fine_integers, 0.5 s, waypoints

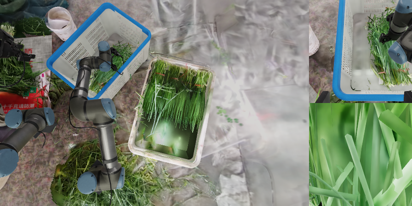R 667 196 104, -9 0 -100, -1 -100 0, 88. L 371 356 628, 49 2 -87, 0 -100 -2, 87. Camera 398 -472 1537, 17 14 -98, 61 -79 0
66728,19565,10352,-31378,120,1397,8755,37081,35631,62763,-30199,63,-7855,8726

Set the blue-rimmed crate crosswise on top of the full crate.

69851,18024,21220,-31351,118,-34,8724,37081,35631,62768,-30199,63,-7856,8731
